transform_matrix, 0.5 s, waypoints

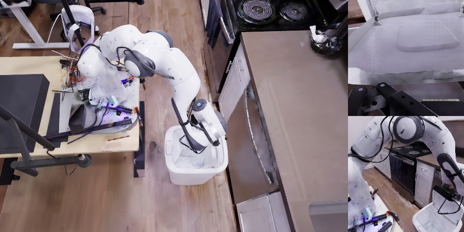R 566 -317 -122, 40 -7 -91, 15 99 -1, 88. Camera 279 -743 989, 5 45 -89, 100 -7 2
matrix: -0.902 0.152 0.404 0.566 0.135 0.988 -0.070 -0.317 -0.410 -0.009 -0.912 -0.122; gripper: 0.088

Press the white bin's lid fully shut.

matrix: -0.975 0.105 0.196 0.417 0.102 0.994 -0.025 -0.297 -0.197 -0.004 -0.980 -0.202
